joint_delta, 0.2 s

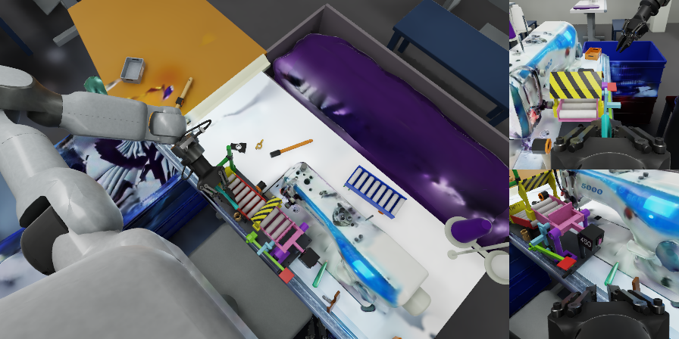R joints -14 -8 -98 132 37 15 20, 204 -196 124, 55 51 -66, 68 -74 0, 18. L joints 49 -8 25 -107 -36 -19 44, 255 174 160, 2 -87 -49, -100 -3 0, 13. Camera 137 -34 1086, 24 25 -94, 73 -69 0

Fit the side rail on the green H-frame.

R500500500500500500500501 L502503500506497490504487
